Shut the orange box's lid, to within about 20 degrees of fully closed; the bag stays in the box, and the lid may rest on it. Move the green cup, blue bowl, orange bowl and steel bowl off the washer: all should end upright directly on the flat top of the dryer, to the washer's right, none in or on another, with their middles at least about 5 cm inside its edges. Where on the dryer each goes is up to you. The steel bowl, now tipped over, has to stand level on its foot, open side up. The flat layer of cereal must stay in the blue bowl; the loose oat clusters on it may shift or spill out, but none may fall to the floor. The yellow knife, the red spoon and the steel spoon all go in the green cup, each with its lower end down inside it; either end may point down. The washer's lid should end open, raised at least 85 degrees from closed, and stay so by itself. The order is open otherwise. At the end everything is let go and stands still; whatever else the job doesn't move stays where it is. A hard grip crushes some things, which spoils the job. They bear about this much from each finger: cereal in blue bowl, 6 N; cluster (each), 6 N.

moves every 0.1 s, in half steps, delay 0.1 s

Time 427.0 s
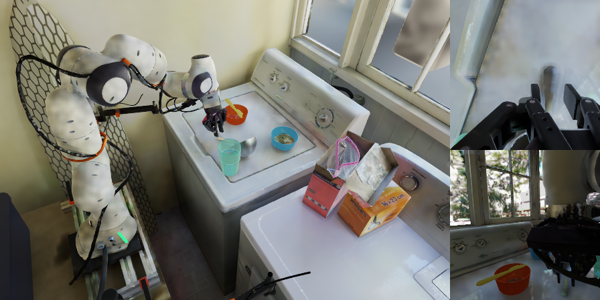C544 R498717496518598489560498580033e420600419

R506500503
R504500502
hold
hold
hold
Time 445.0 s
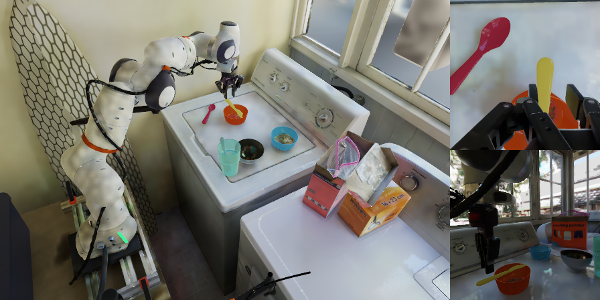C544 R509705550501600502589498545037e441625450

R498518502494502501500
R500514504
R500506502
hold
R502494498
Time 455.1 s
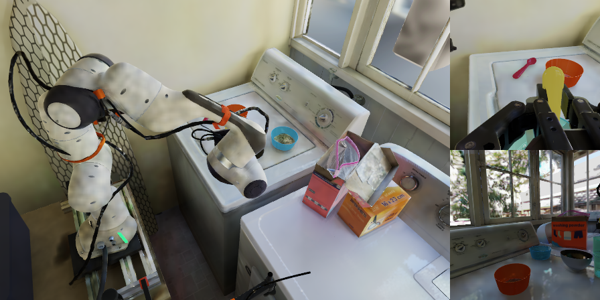C544 R507681458479523595597497523020e423598400

R501528490506504499490
R499522490
R497518490
R497516490504502502490
R497516490
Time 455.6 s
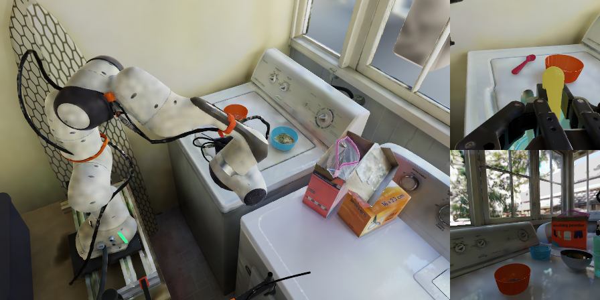C544 R508686457479521595597496522020e427600400

R499518490506502501490
R499512490
R499508492
R499502492
R501498492
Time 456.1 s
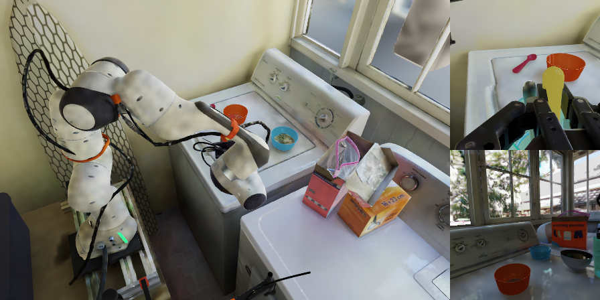C544 R507689457478519596597497523020e430601400

R501496492
R501496492
R499498492
R500498496
hold
hold
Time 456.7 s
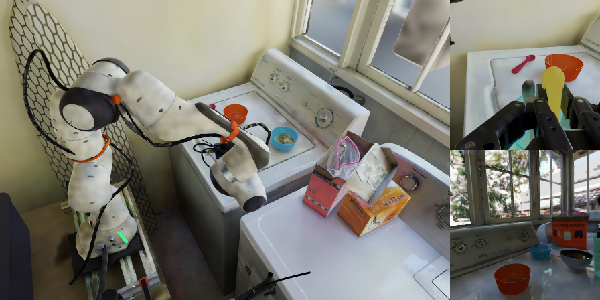C544 R508689456479519596598496522020e430601400

R496500500
R496500500
R496500500
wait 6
R500498500498502500514
R500498500498502500514
R500498500498502500514
R502500498498502500507
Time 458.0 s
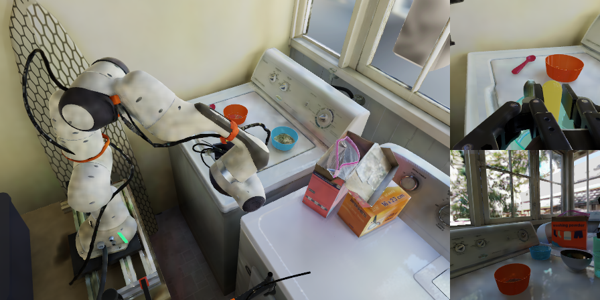C544 R507689456479518596598496522031e429601400

R504492483
R509486467
R513462447
R514440432
R498434456495492486500
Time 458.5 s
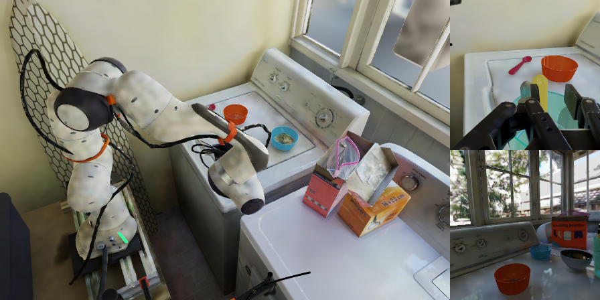C544 R509686452482518597598495519034e427600399

R480440484489486473500
R464460518484482461500
R454478539481480454500
R449496549479480448500
R447504551479482446500
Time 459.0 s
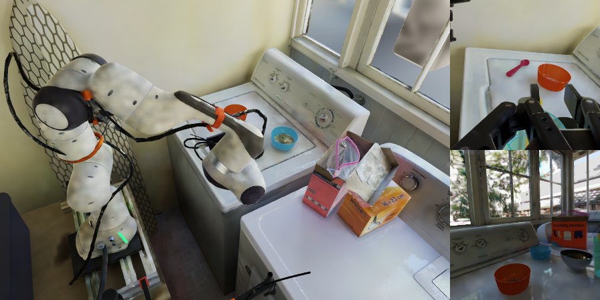C544 R506674452481526595593475525034e416597397

R447510549481482446500
R450510547481480446500
R452514545481480446500
R456518546479478446500
R460522546479476446500
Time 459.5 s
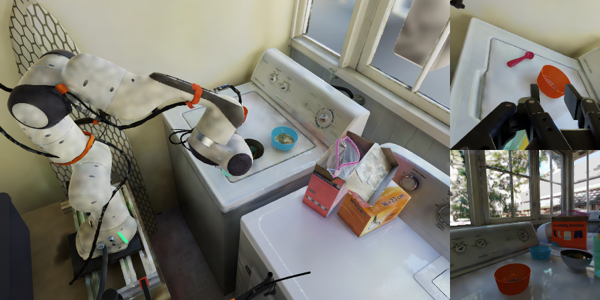C544 R499674461483538591579451536034e403596397

R462524548479474448500
R466526547479474448500
R468528547479472448500
R470530547479472448500
R472530547479470450500
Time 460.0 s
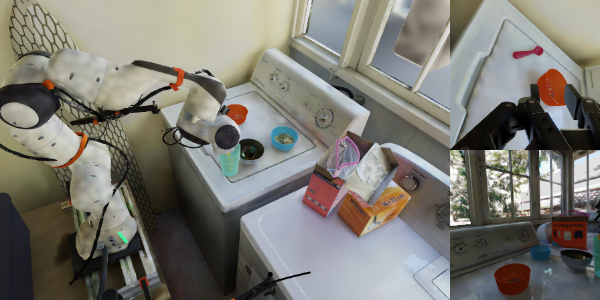C544 R493676472485551585555433550034e394596397

R476532546479468450500
R479534548477468450500
R481536548477466450500
R483536550477464452500
R483538550479462454500
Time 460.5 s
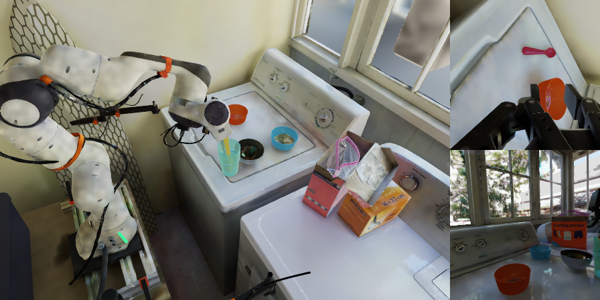C544 R488681482487564576524427564034e389596398

R487538550479462454500
R489540549478460456500
R491542551478458456500
R495544555478456458500
R497544557478456460500
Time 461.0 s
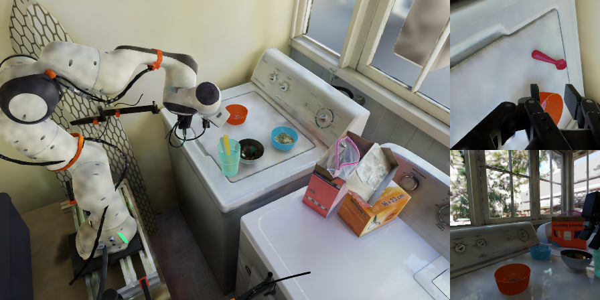C544 R483686491490574566490433574034e389596399

R502546560476454462500
R506544562476452464500
R508542565477450466500
R511542567479450468500
R513544569479450468500
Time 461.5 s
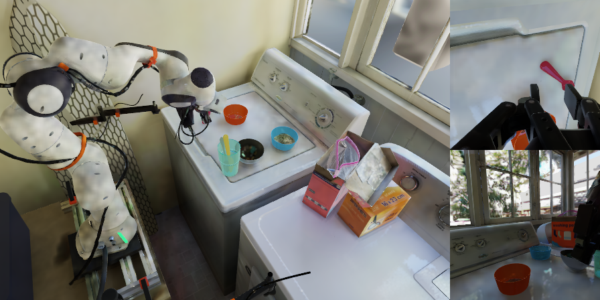C544 R480694500492584553458448575034e393596403

R513544571479450468500
R511544571479448468500
R509544573479448470500
R509544573479448470500
R509544575479448470500
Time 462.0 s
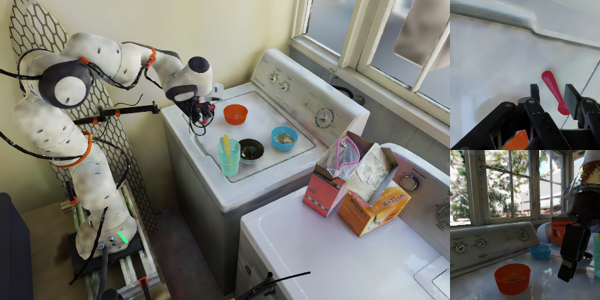C544 R479701509495592539431469565034e401596409

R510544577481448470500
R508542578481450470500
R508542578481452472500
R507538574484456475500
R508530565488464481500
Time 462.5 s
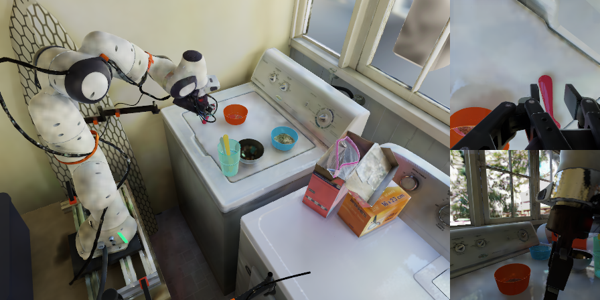C544 R478708518503596526411491544034e409597415

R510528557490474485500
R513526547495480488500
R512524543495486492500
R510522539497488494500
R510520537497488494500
